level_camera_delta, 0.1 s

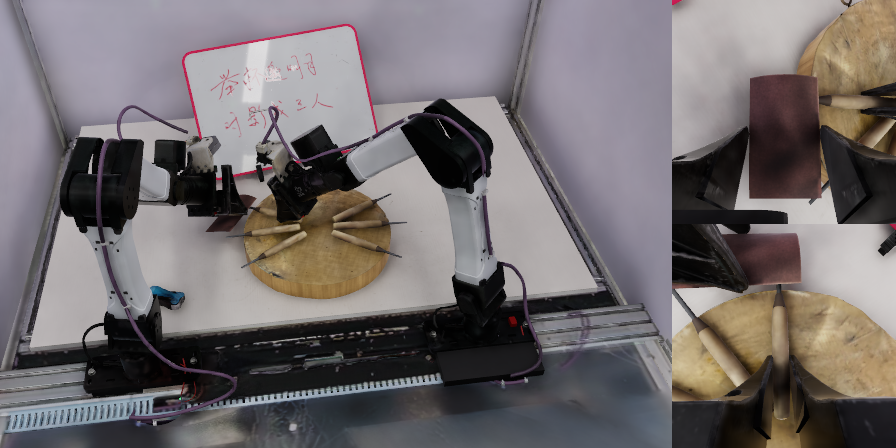R -114 978 1056, -69 64 33, 42 0 91, 15. L -226 979 1071, 53 57 62, 85 -39 -37, 66. Camera 1041, 0 69 72, 100 0 0

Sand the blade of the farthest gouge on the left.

R514523488493500492485 L520496536512499493480
